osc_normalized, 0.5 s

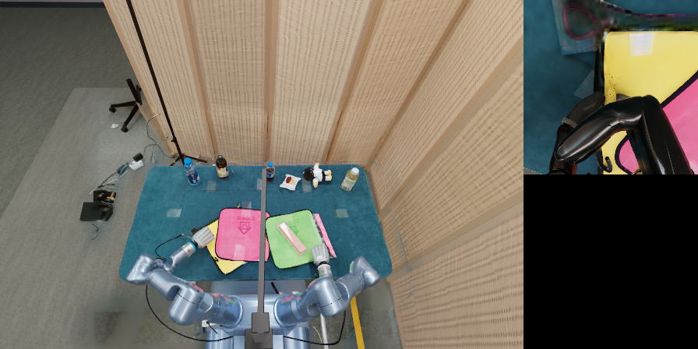R 273 -330 12, 0 1 -100, 97 25 0, 9, tips -25 100 101, -44 115 130, -48 85 91, -60 85 75, -70 83 58. L 373 286 14, 0 0 -100, 57 -82 0, 8, tips 26 98 106, 50 109 129, 49 82 88, 57 80 67, 73 82 57. Camera -132 4 1418, 55 -2 -83, -1 -100 1

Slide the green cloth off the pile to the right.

[-0.192, -0.481, 0.013, 0.003, -0.003, -0.231, 1.00, 0.000, 0.000, 0.000, 0.000, 0.000, 0.000, 0.000, 0.000, 0.000, 0.000, 0.000, 0.000, 0.000, 0.000, 0.000, 0.000, 0.000, 0.000, 0.000, 0.000, 0.000, 1.00, 0.000, 0.000, 0.000, 0.000, 0.000, 0.000, 0.000, 0.000, 0.000, 0.000, 0.000, 0.000, 0.000, 0.000, 0.000]
